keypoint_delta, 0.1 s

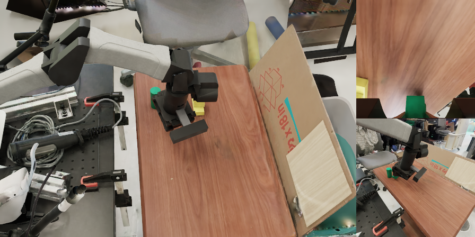R -35 963 920, -10 94 32, -91 4 -41, 26. Camera 1009, 0 74 67, 100 0 0

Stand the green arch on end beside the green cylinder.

R498511500470502487517498509
